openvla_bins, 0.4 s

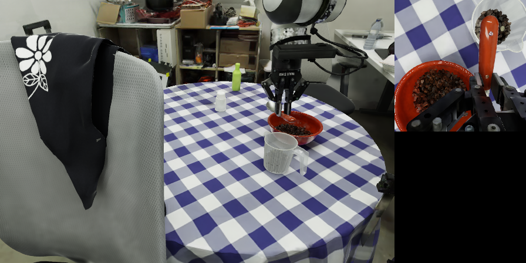R 237 -54 720, 2 96 27, -100 3 -4, 17. Camera 462, -1 -85 -53

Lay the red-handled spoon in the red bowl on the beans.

159 138 140 116 140 133 1
